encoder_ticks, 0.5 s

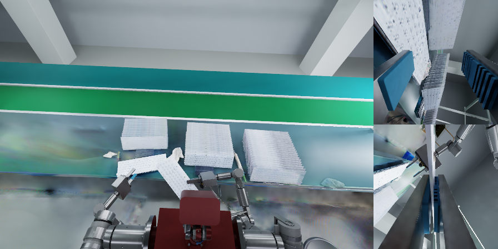R joints 127 -105 84 69 76 -89 -24, 327 13 189, -15 98 -9, -67 -3 75, 3. L joints -79 -105 43 -117 -75 73 -21, 406 397 104, 91 -38 -18, 22 6 97, 50. Camera -73 44 1178, 66 0 -75, 3 -100 3
3488,855,3003,2838,2910,1033,1776,3,1154,859,2537,715,1196,2883,1814,50

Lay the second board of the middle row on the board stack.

3431,831,3043,2836,2950,1060,1809,0,1154,859,2537,715,1196,2883,1814,50
